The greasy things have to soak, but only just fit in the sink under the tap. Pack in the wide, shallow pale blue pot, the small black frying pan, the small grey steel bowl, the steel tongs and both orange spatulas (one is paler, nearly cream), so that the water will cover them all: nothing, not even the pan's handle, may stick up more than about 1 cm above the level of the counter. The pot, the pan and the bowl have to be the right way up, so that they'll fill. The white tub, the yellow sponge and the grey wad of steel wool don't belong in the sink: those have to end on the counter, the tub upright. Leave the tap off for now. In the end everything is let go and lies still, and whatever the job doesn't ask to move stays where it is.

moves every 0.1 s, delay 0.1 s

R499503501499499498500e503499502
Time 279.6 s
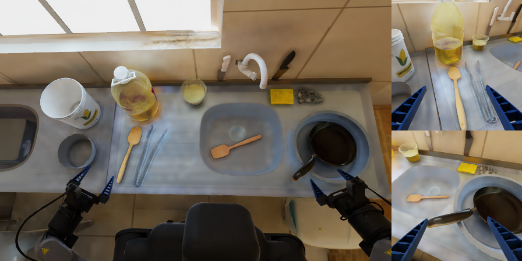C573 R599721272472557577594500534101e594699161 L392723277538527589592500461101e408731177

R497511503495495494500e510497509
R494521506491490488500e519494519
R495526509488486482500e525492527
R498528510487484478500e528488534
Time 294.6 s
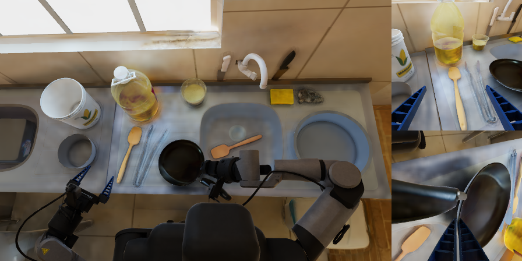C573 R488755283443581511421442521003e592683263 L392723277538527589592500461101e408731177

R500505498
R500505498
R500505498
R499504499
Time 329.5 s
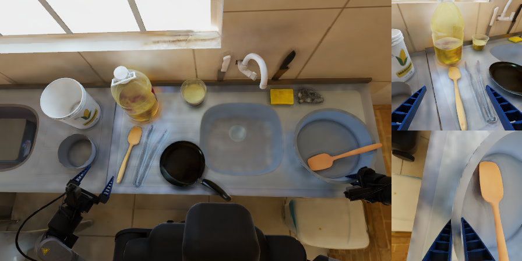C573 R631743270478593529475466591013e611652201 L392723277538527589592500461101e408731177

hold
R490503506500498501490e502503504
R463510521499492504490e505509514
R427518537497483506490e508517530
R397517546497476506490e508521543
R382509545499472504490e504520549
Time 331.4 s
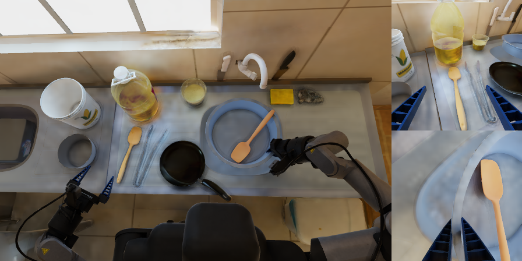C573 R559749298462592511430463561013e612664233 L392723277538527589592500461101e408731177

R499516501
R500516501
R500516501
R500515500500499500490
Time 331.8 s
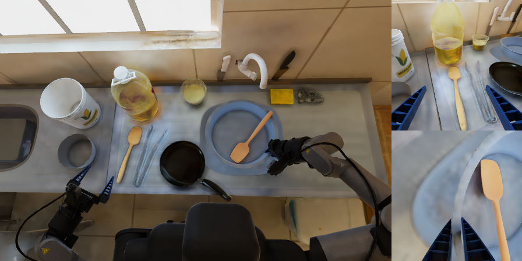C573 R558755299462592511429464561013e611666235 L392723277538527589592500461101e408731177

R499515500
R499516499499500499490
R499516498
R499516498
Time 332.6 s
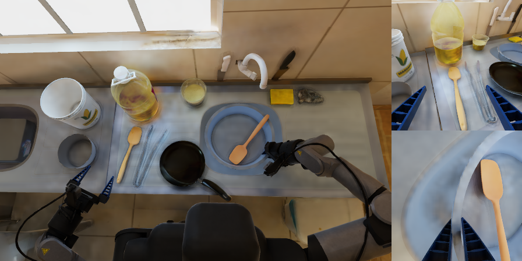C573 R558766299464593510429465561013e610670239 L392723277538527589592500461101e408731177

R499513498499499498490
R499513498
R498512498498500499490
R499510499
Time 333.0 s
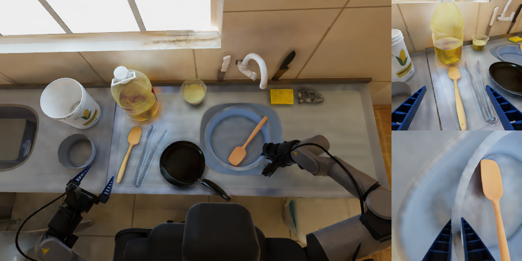C573 R557771299465593509428467561013e609672242 L392723277538527589592500461101e408731177

R500509499499500498490
R500509498
R498508498499499499490
R498507498
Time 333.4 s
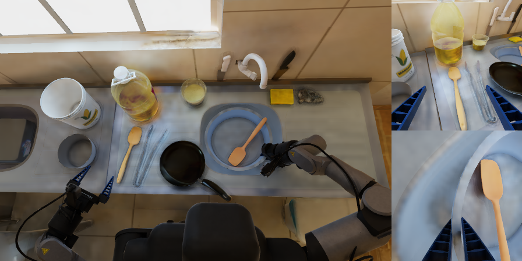C573 R557774299467594508428469562013e609673243 L392723277538527589592500461101e408731177

R500507498
R500507499499500499490
R499506499
R499506499
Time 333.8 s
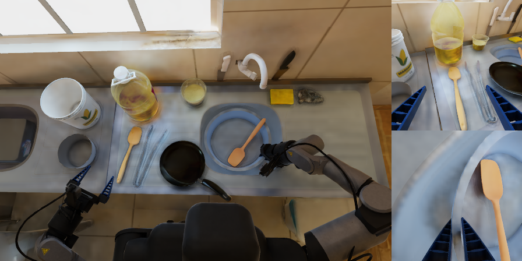C573 R557776299467594507427470562013e608674245 L392723277538527589592500461101e408731177

R500506499499500499490
R500506499
R500505498
R500505498
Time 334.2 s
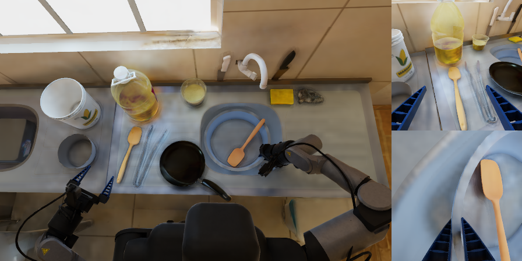C573 R556778299468595507427471562013e607675246 L392723277538527589592500461101e408731177

R500506499499499499490
R499506499
R500505498
R500505498499500499490
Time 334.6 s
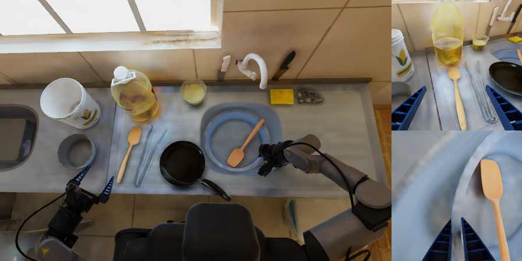C573 R556779299469595506427472562013e607676247 L392723277538527589592500461101e408731177

R500505499
R500503499
R500502499
R500502499
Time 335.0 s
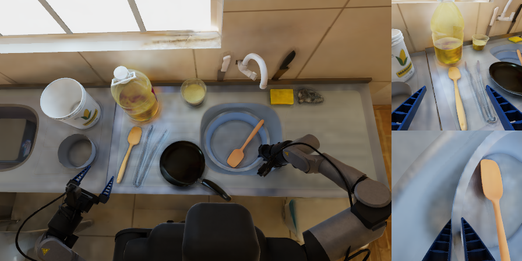C573 R556780299469595505427473562013e607676247 L392723277538527589592500461101e408731177

R500502499
R500502499
R501501498
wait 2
R500500499499500500518
R500500499499500500518
R501500500500500500513
hold
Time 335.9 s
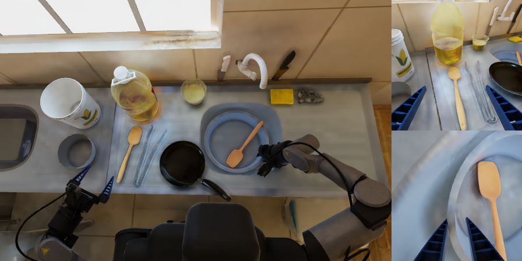C573 R556781298469595505427473562029e606676247 L392723277538527589592500461101e408731177

hold
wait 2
R502495499
R504489499
R505486499
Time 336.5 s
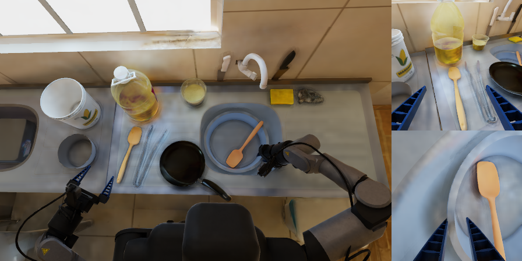C573 R556779298469595505427473562030e607676247 L392723277538527589592500461101e408731177

R505485500
R505486500
R505486500
R504486499
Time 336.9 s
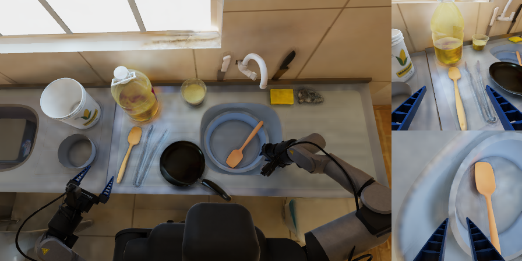C573 R558774298469595505427473562030e608673244 L392723277538527589592500461101e408731177

R504485500
R503490500
R504490500
R504488498
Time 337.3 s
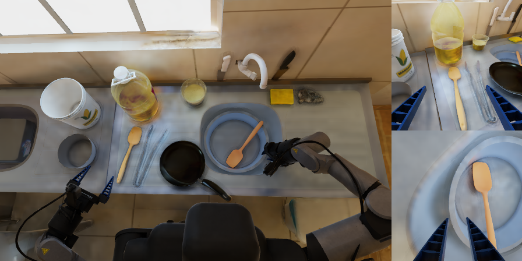C573 R560769298469595505427473562030e609670242 L392723277538527589592500461101e408731177

R505485500
R504485500
R505485500
R505486499
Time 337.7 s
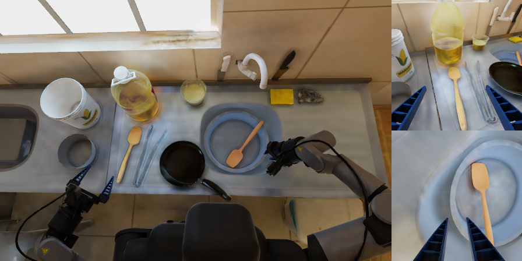C573 R562763298469595505427473562030e610668240 L392723277538527589592500461101e408731177

R505486499
R504486499
R503490500
R501496500
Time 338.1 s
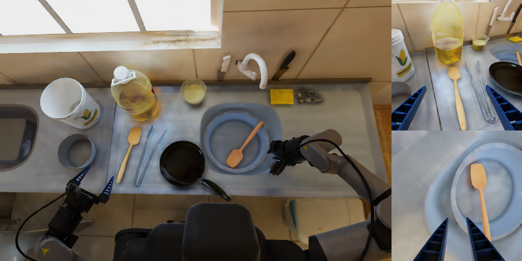C573 R563758297469595505427473562030e611666237 L392723277538527589592500461101e408731177

hold
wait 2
R511495500500501498500e502497495
R537485499502504496500e507490479
R566472497505507493500e511483459
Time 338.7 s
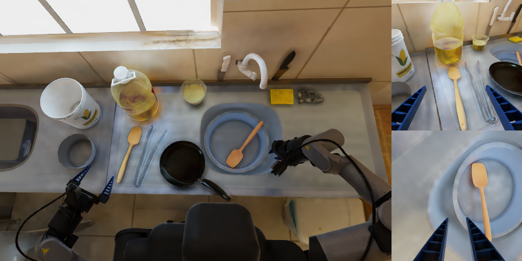C573 R567756297471595506427474563030e611665234 L392723277538527589592500461101e408731177

R584465488506510492500e512482445
R582463480506511494500e509485441
R567469476505511495500e504490448
R541480481503507497500e501495466
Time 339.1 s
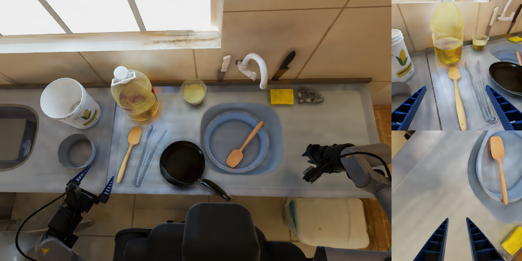C573 R598742290482597516432476570030e614659215 L392723277538527589592500461101e408731177

R515492491e500499487
R503499498
hold
hold
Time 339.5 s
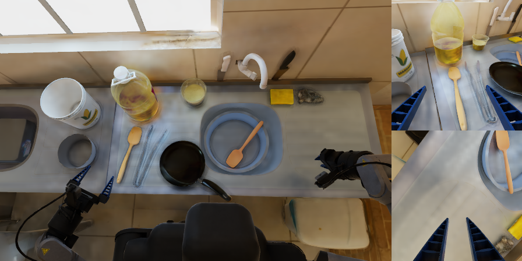C573 R604739286484597518435476572030e614658208 L392723277538527589592500461101e408731177

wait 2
L501501502499501500500e498499501
L505502508497502499500e491497504
L511505515493504498500e482494508
L517507522489507498500e473490513
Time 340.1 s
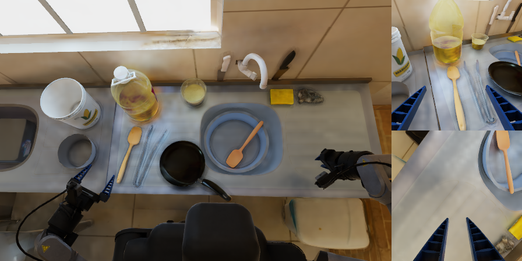C573 R605739286484597518435476572030e614658208 L393724278539529588592498460101e407730177

L521510526486508499500e467486518
L523514527484508500500e464482522
L525517525482507502500e463477525
L523519522480505504500e463472528
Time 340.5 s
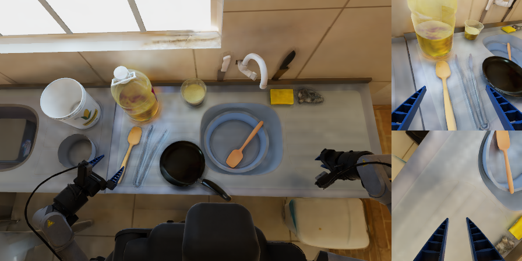C573 R605739286484597518435476572030e614658208 L401728287547544576587487453101e394725184

L520521519479503506500e464468530
L514523515479501509500e467464532
L508524510480499511500e472461531
L501522506482497513500e477460530
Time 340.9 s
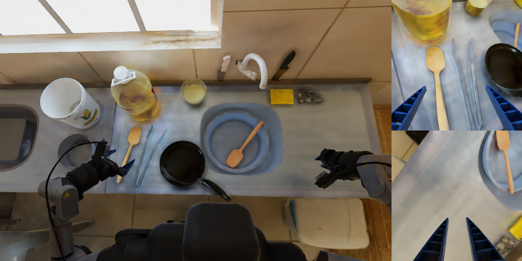C573 R605739286484597518435476572030e614658208 L408737295544569557588480456101e380712197

L495520504485496514500e482461527
L490516502488495514500e487463524
L487512500490494513500e491467521
L487508500493495512500e494472517
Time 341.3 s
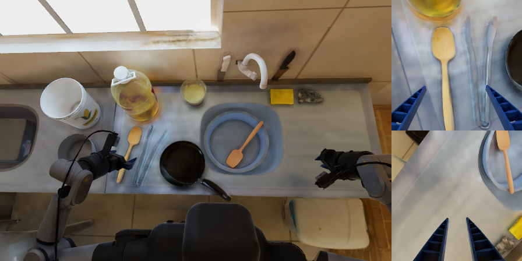C573 R605739286484597518435476572030e614658208 L405747297522589541594491468101e372695209

L489505500495496509500e497479513
L494503500497498505500e498488507
L497501501e499495503
hold
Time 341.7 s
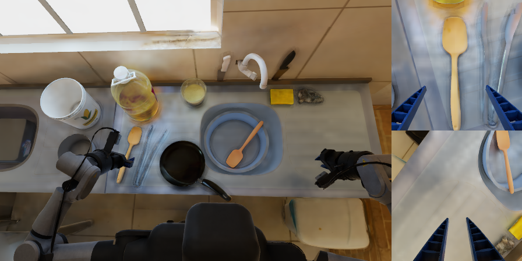C573 R605739286484597518435476572030e614658208 L402749297510593536596500473101e371687214

hold
hold
hold
L500505502500500500460
L501510504500500500460
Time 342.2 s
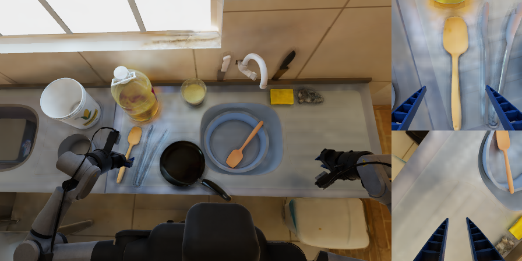C573 R605739286484597518435476572030e614658208 L402749297510593536596500473101e371687214

L501512504500500500460
L501511504500500500466e499489504
L501510504500500500478e499488504
L499510501499500500492
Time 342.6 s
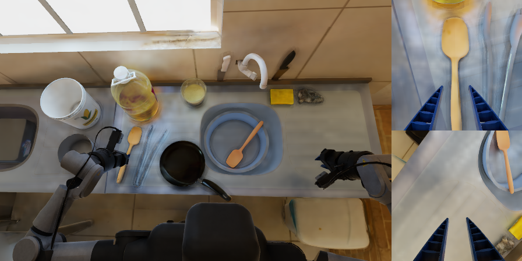C573 R605739286484597518435476572030e614658208 L402753299510593537596500473039e371685215

L500507501
L501506502
L501506503
L501506502
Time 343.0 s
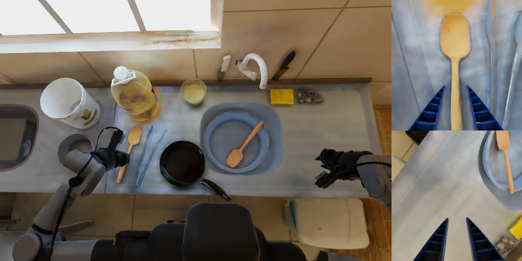C573 R605739286484597518435476572030e614658208 L402756300510593536596500473035e371685217

L501505502
L501505502
L501504502
L501504502
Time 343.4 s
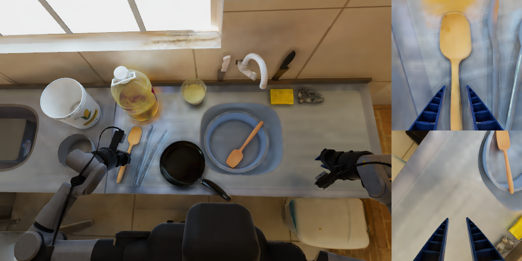C573 R605739286484597518435476572030e614658208 L403758301510593536596500473035e371686218

L501504502
L501504502
L500504501
L500504501
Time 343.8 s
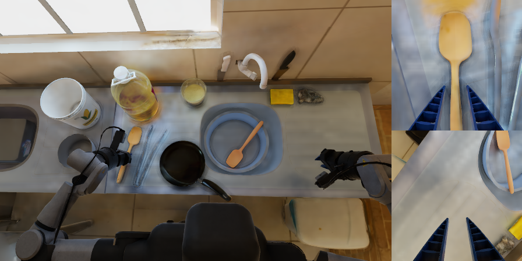C573 R605739286484597518435476572030e614658208 L403760301510593536596500473035e371687218

L501504502
L501504502
L501504502
L501504501
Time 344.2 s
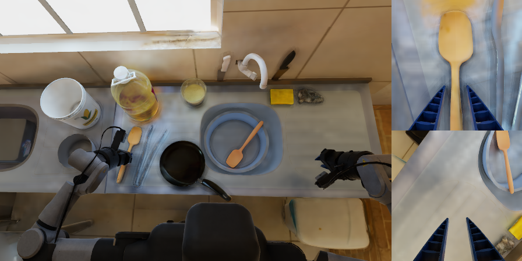C573 R605739286484597518435476572030e614658208 L403761302510593536596500473035e371688219

L501503501
L501502501
hold
hold
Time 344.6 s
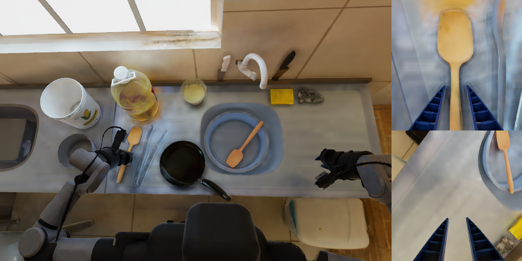C573 R605739286484597518435476572030e614658208 L403762302510593536596500473035e371688219

hold
hold
L500500500500499500466
L500500500500499500466
L500500500500500500480
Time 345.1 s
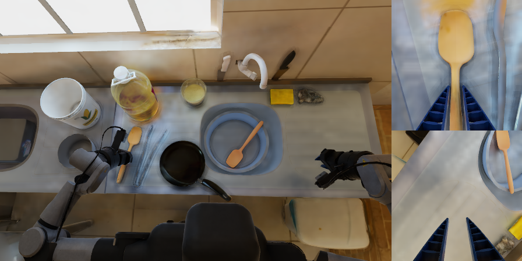C573 R605739286484597518435476572030e614658208 L403762303510593536597500474021e371689219

L500500499500500500483
L500500499500500500483
L501500500500500500483
L503496497
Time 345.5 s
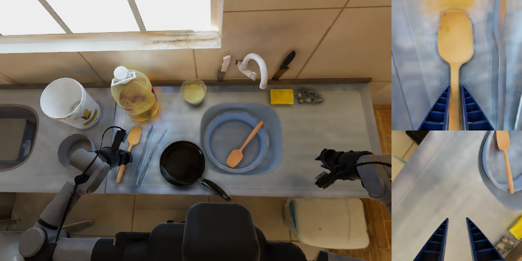C573 R605739286484597518435476572030e614658208 L403762302510593536597500474018e371688219

L505491493
L504489491
L504489491
L504489491
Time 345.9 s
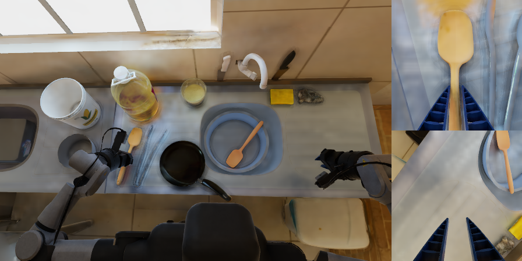C573 R605739286484597518435476572030e614658208 L405759300510593536597500474018e371686217

L504489492
L505490492
L505490492
L503493494
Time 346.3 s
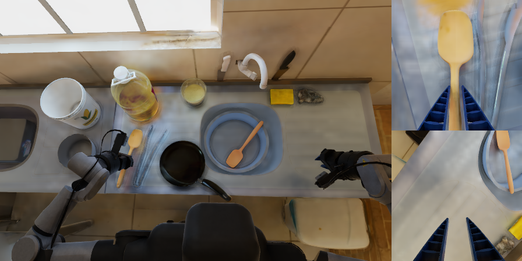C573 R605739286484597518435476572030e614658208 L407755297510593536597500474018e371684215

L503493494
L504491492
L505489492
L505489492e500490495
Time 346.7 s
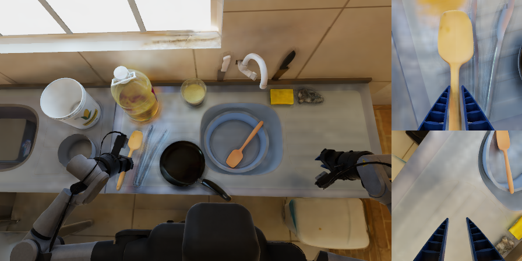C573 R605739286484597518435476572030e614658208 L408752294510593536596500474018e370684213

L506489492e500489495
L505490491
L505490491
L505489492
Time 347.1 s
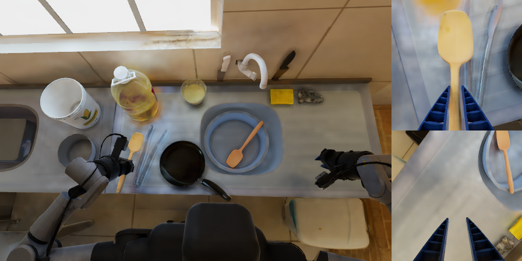C573 R605739286484597518435476572030e614658208 L410746290510593536596500474018e370681211

L503493495e500490497
L501498499e500489498
hold
hold
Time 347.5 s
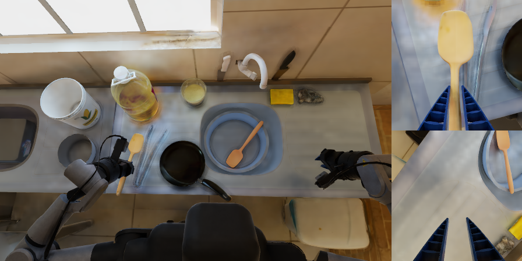C573 R605739286484597518435476572030e614658208 L411744289510593536596500474018e370679210

hold
L501500500e500500500
L503500503501499498490e500503501
L506500507502498496490e500507502
L508500512503497494490e500512503
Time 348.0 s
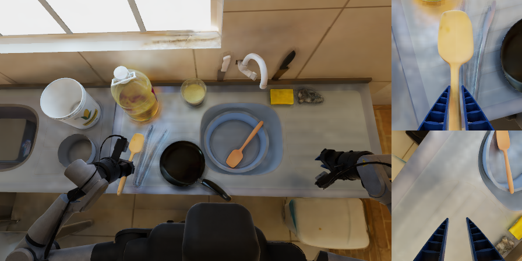C573 R605739286484597518435476572030e614658208 L413744289511592537597498475018e370680210

L511500516503497492490e500515505
L516500520504496489490e500518508
L522500523504496487490e501521510
L526500525504497487490e502523514
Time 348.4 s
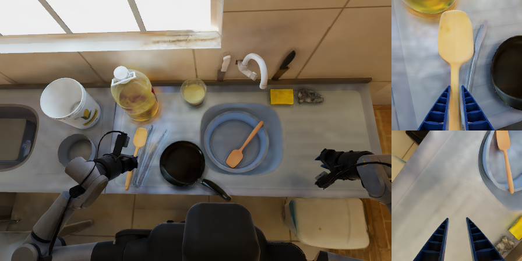C573 R605739286484597518435476572030e614658208 L418745296522589541597486479018e371686213

L532499527504497486490e504525518
L538498529504498484490e506526522
L544497531503500484490e508526527
L551495531502501484490e510524533
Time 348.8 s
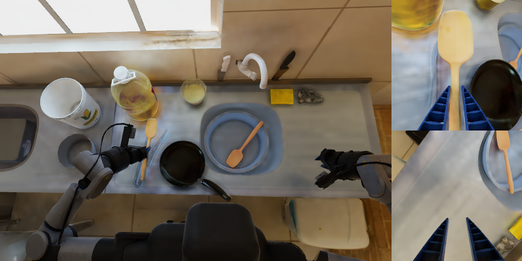C573 R605739286484597518435476572030e614658208 L433745306538580545592466482018e373696220

L559493530502503484490e513522537
L565492527502505485490e517520541
L570490524501507486490e520515544
L575488519501509488490e524510548
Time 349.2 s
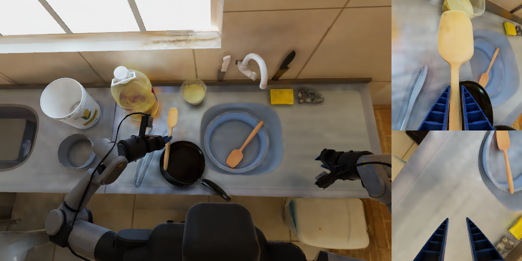C573 R605739286484597518435476572030e614658208 L458743316558569544581446478018e380705235

L578488514500510491490e527505549
L580488508500511493490e531499550
L580488503501512495490e533493548
L577491497502512498490e536487546
